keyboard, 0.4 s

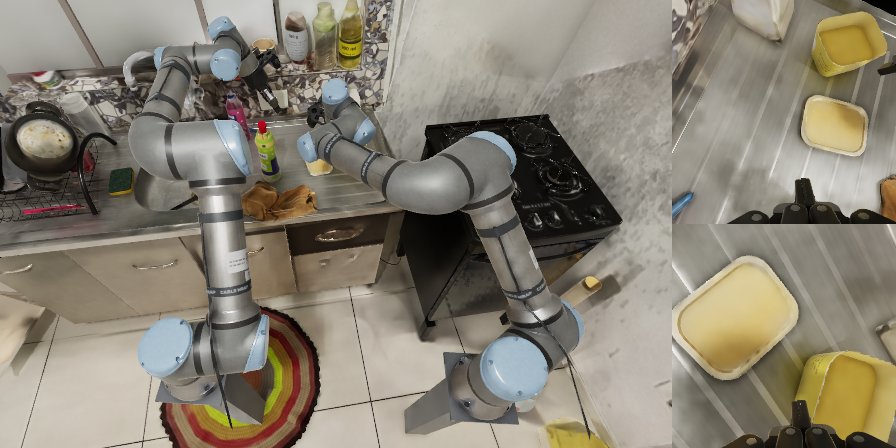R 21 926 974, 5 95 32, 37 -32 87, 1. L -192 826 1036, 41 91 1, 47 -20 -86, 1. Camera 1159, 1 83 56, 100 -1 0

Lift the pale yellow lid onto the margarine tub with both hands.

R> a8 f29 w11 i9 q16 l1 x1 L> x1
